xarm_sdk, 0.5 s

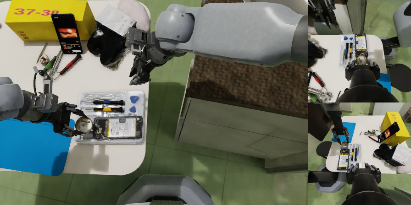R 461 116 126, -2 47 -88, 100 4 0, 29. L 325 275 62, 0 -37 -93, -100 -1 1, 56. Camera 149 3 850, 31 5 -95, 3 -100 -4
right.set_servo_cartesian([460.9, 115.5, 126.3, -179.8, -27.8, 92.0])
right.set_gripper_position(275)
left.set_servo_cartesian([324.8, 274.7, 62.2, 179.7, -21.7, -89.2])
left.set_gripper_position(529)

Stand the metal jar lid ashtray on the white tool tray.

right.set_servo_cartesian([460.7, 121.0, 117.6, -179.8, -27.9, 91.9])
right.set_gripper_position(265)
left.set_servo_cartesian([337.5, 284.5, 57.6, 179.7, -21.8, -88.6])
left.set_gripper_position(142)
